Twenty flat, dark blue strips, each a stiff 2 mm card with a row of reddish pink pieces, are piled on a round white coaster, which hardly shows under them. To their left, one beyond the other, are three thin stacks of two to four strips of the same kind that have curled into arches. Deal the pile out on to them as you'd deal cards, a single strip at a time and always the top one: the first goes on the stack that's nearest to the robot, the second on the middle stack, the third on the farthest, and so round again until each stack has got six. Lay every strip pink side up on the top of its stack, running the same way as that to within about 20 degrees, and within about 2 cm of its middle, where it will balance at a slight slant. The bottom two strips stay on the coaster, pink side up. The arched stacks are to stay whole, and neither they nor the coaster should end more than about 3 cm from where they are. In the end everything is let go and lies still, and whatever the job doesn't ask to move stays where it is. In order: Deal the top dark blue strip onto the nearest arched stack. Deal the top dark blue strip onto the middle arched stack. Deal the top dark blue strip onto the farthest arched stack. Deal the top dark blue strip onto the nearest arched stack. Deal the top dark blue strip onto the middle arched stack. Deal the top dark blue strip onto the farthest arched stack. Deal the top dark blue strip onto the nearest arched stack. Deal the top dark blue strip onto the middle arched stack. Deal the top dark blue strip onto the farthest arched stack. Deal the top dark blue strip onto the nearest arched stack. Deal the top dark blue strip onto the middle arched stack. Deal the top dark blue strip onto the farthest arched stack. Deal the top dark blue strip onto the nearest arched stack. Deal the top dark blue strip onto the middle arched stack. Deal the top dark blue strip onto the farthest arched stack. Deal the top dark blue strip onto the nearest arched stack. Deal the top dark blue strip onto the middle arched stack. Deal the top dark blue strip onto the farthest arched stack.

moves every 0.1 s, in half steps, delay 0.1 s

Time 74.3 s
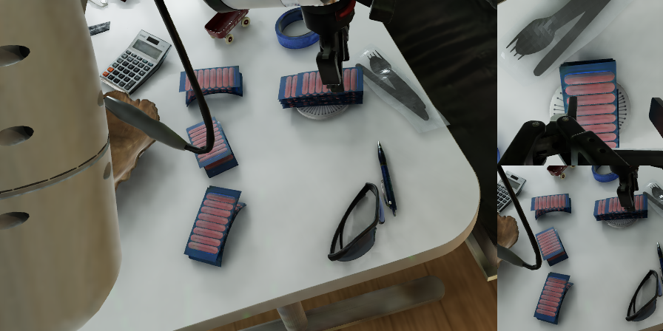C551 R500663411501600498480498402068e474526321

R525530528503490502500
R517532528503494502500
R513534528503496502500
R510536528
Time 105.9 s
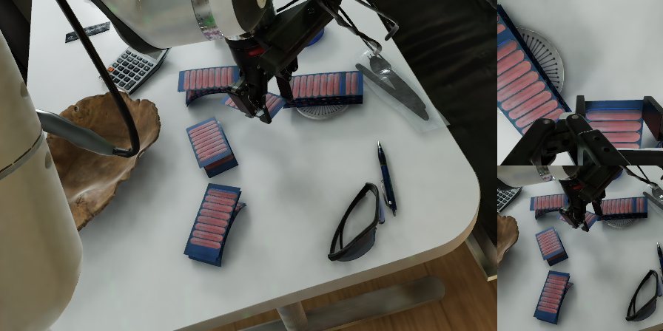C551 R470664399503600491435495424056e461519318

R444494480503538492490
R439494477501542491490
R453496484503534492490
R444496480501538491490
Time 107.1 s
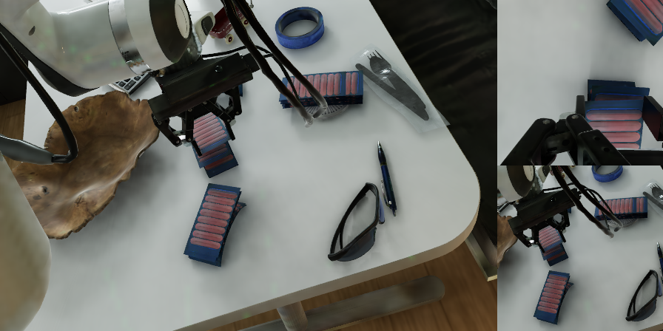C551 R445666387504599484408498462056e449516315

R497510505503510495490
R498514506505510496490
R497518508505508496490
R497522508505508496490
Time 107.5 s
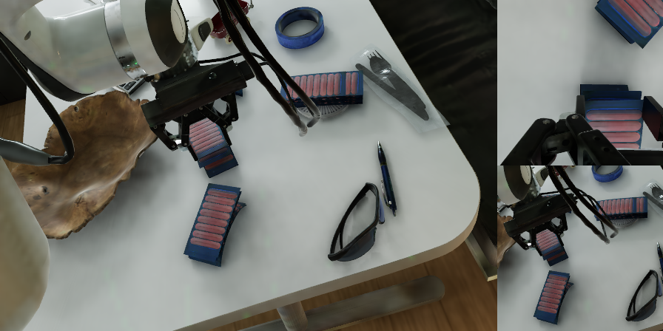C551 R444667385504599484406498465056e449516315

R496526509505508496490
R497524512505508496490
R497520515505506496490
R499516516505506496490
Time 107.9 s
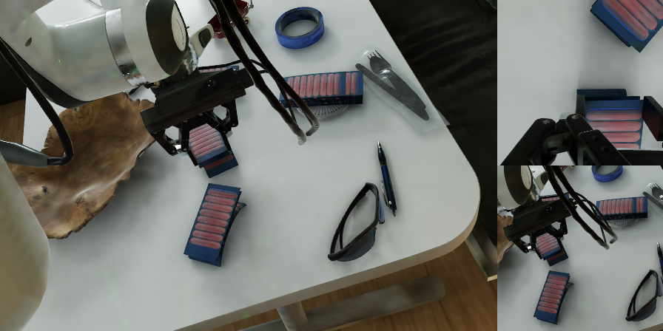C551 R443668384504599484406498466056e449517315

R501512517505504496490
R501512517505504496490
R501512517505504496490
R500512514502504497514
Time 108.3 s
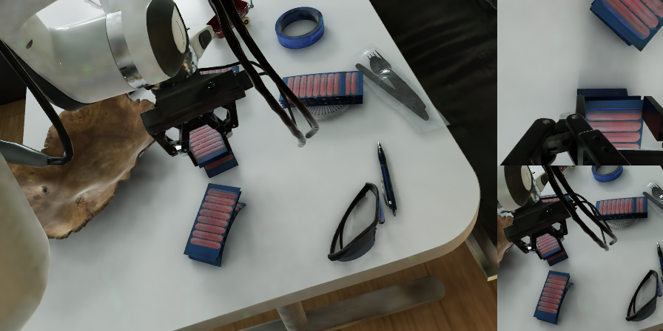C551 R443669384504599485406499467056e448517316

R501508513502502497514
R502504511501500498514
R502500511501500498505
R502498508
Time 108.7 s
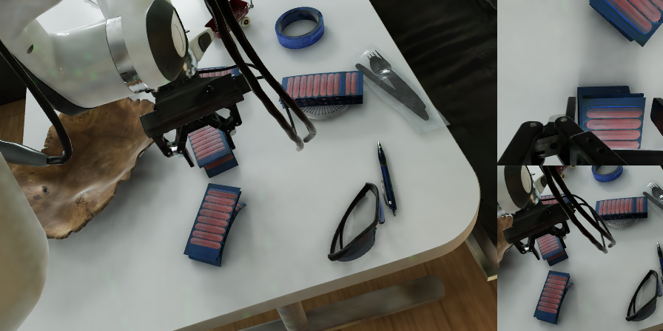C551 R443670385505599486405500469070e447518317

R502498504
hold
hold
hold
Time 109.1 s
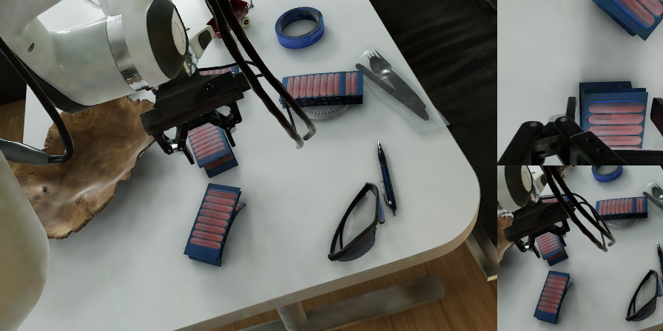C551 R443670386505599486405500469070e447518317

R503486502498496499500
R506472506500494500500
R519466522501480503500
R532462531501464503500
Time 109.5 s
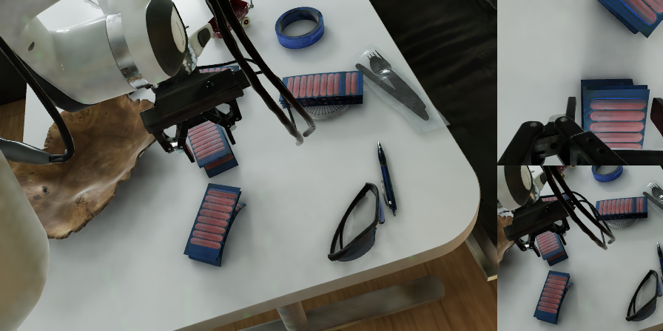C551 R443669388505599487406501467070e447518317

R547466538501454506500
R555472541501448506500
R555480541502446508500
R552486541502444508500
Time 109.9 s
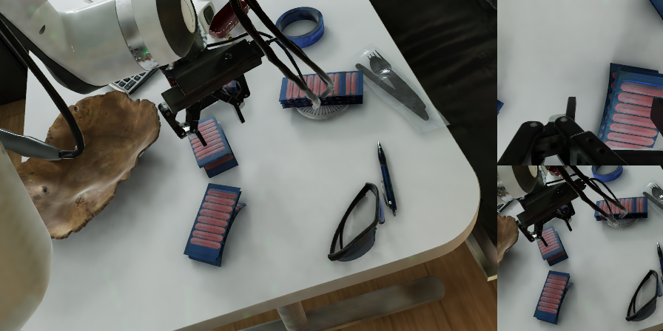C551 R449666394507599490414501449070e450518317

R545494544501444510500
R544498546502444508500
R542502549502444508500
R544504550502444508500
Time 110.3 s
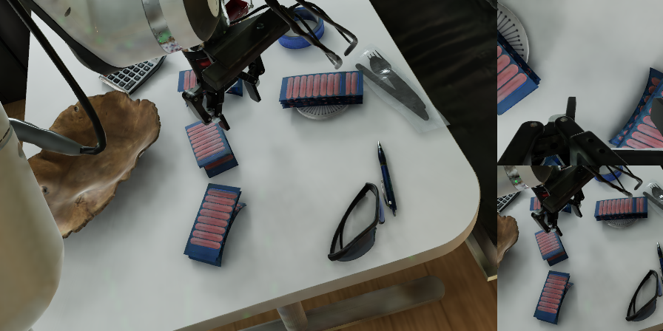C551 R457664401507600494431500428070e454519318

R543504552502444508500
R544504553501444510500
R544506553501444510500
R544506553502444511500
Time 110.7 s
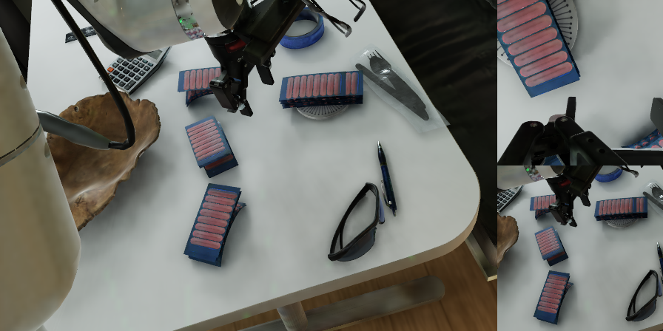C551 R465665408505600497452500412070e459522321

R528506538502458508500
R523512534502462508500
R518514531500464507500
R516514530500464507500
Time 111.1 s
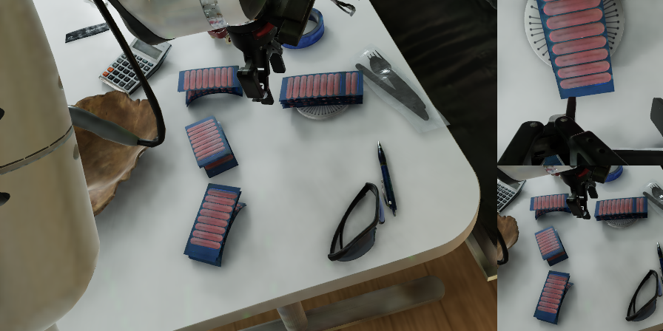C551 R471666413504600499471500404070e463525324

R512510525500472507500
R508514517501480506500
R502516511501486506500
R499516509501488506500
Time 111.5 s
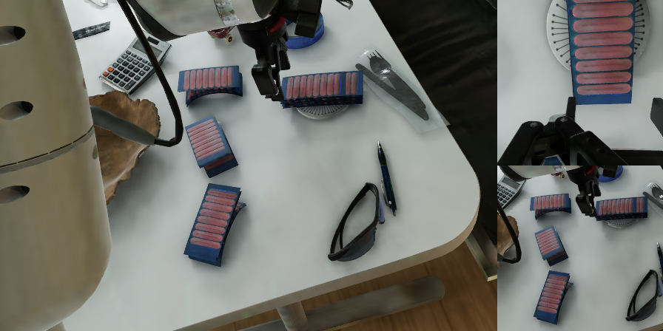C551 R474668416503600499482500402070e466528326

R498518511501488506500
R500518512501490506500
R500518512501490506500
R500514512502492504500
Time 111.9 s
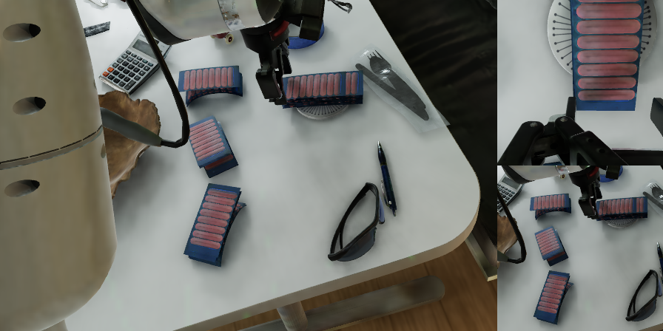C551 R474671417502600499485499401070e467530327

R498506511504492505500
R498502511504494505500
R496498509504494505500
R496498509504494505500
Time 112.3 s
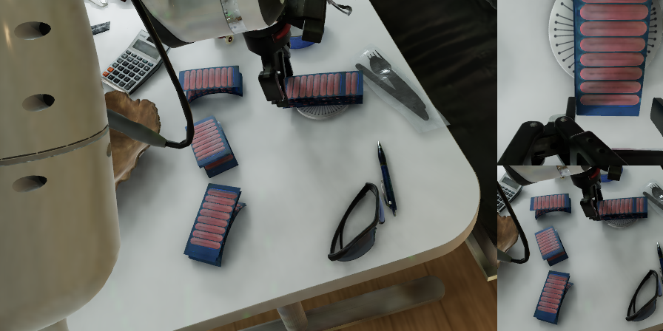C551 R474672417502600498486499401070e467531328

R496498509504494505500
R498498506502496504500
hold
hold
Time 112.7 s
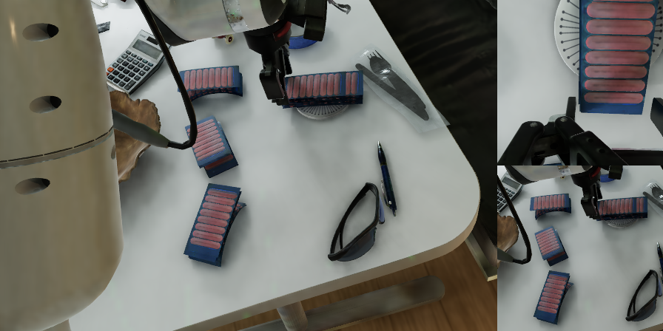C551 R474672418501600499488500401070e468531328

hold
R496500499
R497500501
hold
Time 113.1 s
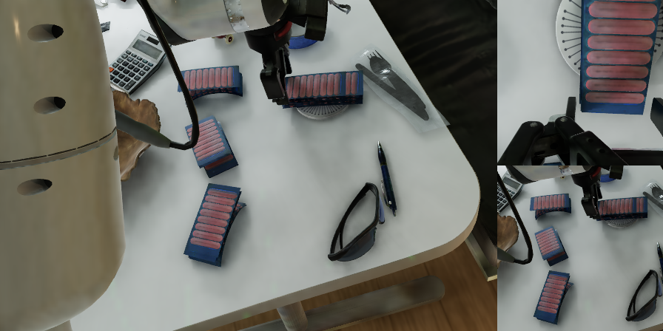C551 R474672418500600500489500401070e469532328

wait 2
R500502500
hold
R500502500500502500493
R500500500500502500493
R500500500500502500477
R500500500500502500482
